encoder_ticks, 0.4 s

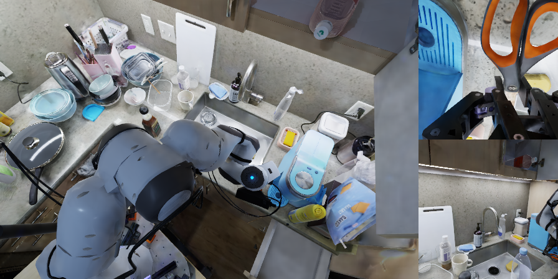R joints 7 38 -17 -118 83 172 -103, 601 -181 65, 41 -6 -91, -28 94 -19, 24. Camera 247 -162 971, 35 29 -89, 64 -77 1
2128,2477,1852,707,2992,4000,876,24

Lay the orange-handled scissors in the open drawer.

2135,2467,1842,697,2979,3986,895,0
